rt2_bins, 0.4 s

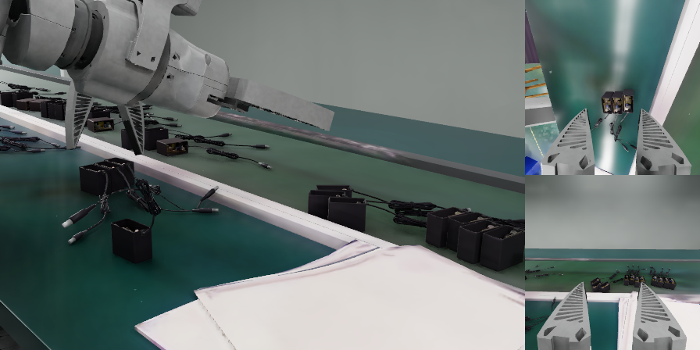R 342 -248 184, 93 3 -36, 3 -100 0, 119. L 340 173 72, -20 -29 -94, 97 9 -23, 112. Camera -120 -776 303, 61 74 -26, 77 -64 0

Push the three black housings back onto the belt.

0 128 128 128 128 128 128 3 127 128 109 128 128 129 15
